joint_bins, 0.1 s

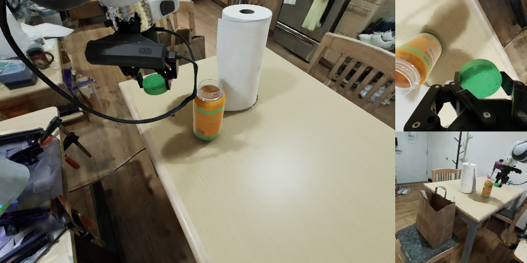R joints 0 -11 -5 -149 11 145 -66, 459 -19 174, 13 12 -98, -80 60 -4, 69. Camera 352 -438 487, 31 56 -77, 88 -48 1

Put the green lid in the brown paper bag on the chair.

131 127 131 129 128 127 130 85
